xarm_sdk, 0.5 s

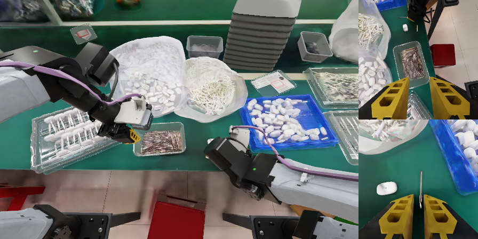R 236 -169 16, 62 -13 -78, -17 -98 3, 14. L 240 114 156, -10 -52 -85, -99 17 1, 34. Camera 61 -5 546, 48 2 -88, 1 -100 -2
right.set_servo_cartesian([236.2, -168.6, 16.3, 178.0, -39.1, -8.7])
right.set_gripper_position(126)
left.set_servo_cartesian([240.1, 114.4, 155.6, 179.5, -32.0, -99.7])
left.set_gripper_position(307)

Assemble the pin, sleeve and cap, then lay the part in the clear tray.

right.set_servo_cartesian([234.9, -172.5, 11.4, 178.9, -39.3, -10.0])
right.set_gripper_position(128)
left.set_gripper_position(302)
